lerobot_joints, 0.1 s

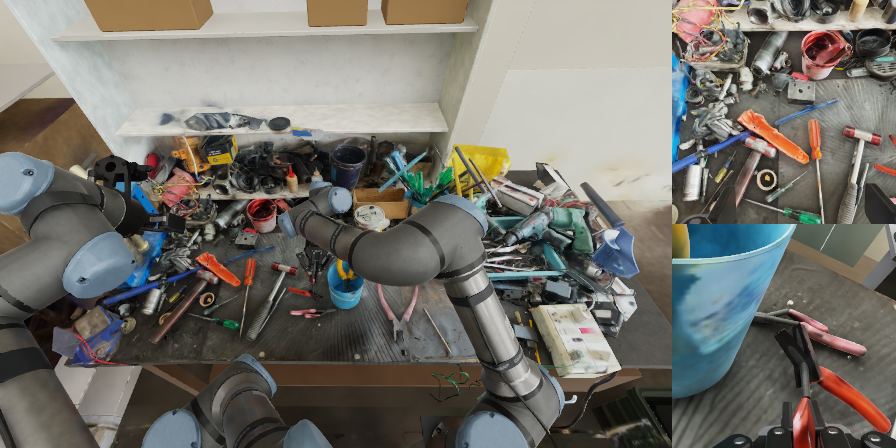R joints -52 -137 -71 -99 121 -174, 467 72 39, -72 9 -68, -21 91 35, 14. L joints -43 -53 -111 -86 70 41, 370 370 421, 47 1 -88, 2 -100 0, 87. Camera -42 -29 923, 65 2 -76, 1 -100 -2
{"right_j1.pos": -51.6, "right_j2.pos": -136.8, "right_j3.pos": -70.7, "right_j4.pos": -99.1, "right_j5.pos": 121.2, "right_j6.pos": -174.0, "right_grip.pos": 16, "left_j1.pos": -43.5, "left_j2.pos": -52.5, "left_j3.pos": -110.8, "left_j4.pos": -85.7, "left_j5.pos": 70.4, "left_j6.pos": 41.5, "left_grip.pos": 99}

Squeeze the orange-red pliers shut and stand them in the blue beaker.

{"right_j1.pos": -52.1, "right_j2.pos": -137.9, "right_j3.pos": -70.5, "right_j4.pos": -98.3, "right_j5.pos": 120.9, "right_j6.pos": -174.1, "right_grip.pos": 3, "left_j1.pos": -43.5, "left_j2.pos": -52.5, "left_j3.pos": -110.8, "left_j4.pos": -85.7, "left_j5.pos": 70.4, "left_j6.pos": 41.5, "left_grip.pos": 100}
